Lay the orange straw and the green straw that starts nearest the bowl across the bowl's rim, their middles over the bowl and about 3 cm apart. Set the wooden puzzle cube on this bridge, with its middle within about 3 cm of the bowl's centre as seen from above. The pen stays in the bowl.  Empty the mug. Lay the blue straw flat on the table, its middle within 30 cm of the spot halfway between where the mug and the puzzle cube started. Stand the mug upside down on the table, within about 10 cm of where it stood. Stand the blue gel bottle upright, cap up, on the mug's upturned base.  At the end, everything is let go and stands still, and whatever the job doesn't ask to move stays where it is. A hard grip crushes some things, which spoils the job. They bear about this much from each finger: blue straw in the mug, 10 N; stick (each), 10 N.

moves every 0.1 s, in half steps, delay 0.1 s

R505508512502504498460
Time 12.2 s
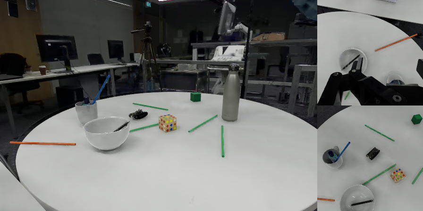C517 R408481394500599484413507549087e358422297

R509514524504510496460
R518530547510520492460
R525542569511528487469
R534558593515538483479
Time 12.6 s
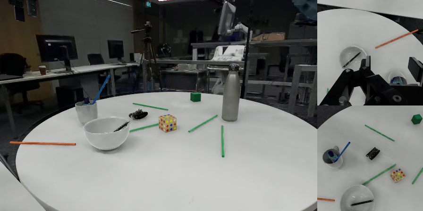C517 R410483397501599487416508553060e358421298

R541570608519546479488
R545578618521550479500
R545580622521552479500
R547580624521554479500
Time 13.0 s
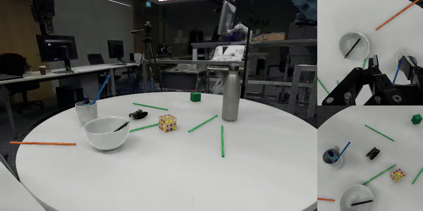C517 R415491411509599494427510568044e359419305

R550578626523554479500
R554578626523554477500
R555576624521554475500
R556574626521552475500
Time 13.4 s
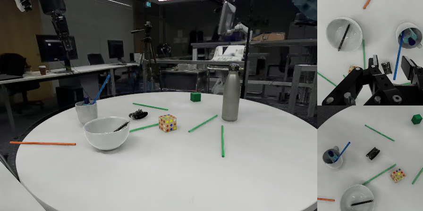C517 R421503429519598503449508585044e362415318

R554572632521552477500
R551570620519544483500
R549570608517538487500
R542560580514524493500
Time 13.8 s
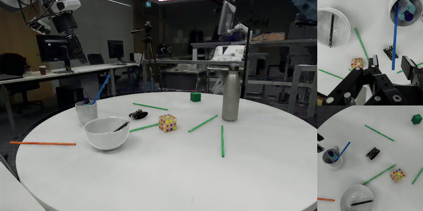C517 R429516446535593505475504597044e372413335

R535552559510516498500
R524530539508508500500
R515510525506506500500
R509496520
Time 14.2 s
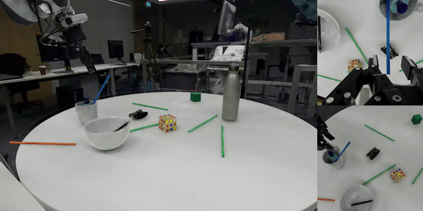C517 R433525453537593506483501598044e383414344

R507490516
R507490514
R507490512
R506494508
